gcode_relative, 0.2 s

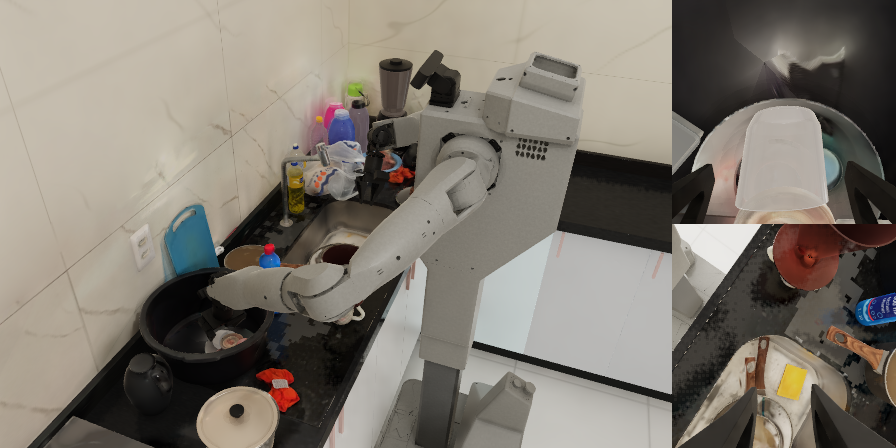R 325 -62 485, -1 51 -86, 81 51 29, 34. L 589 433 264, 22 -11 -97, -45 -89 0, 79. Camera -195 1475 1504, 31 -76 -56, -93 -38 0

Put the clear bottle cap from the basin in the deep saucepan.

T1 G91 G1 X0.0 Y0.0 Z0.0 A0.0 B0.0 C0.0 S33.9
T2 G91 G1 X2.2 Y0.1 Z-7.0 A0.0 B0.0 C0.0 S80.0
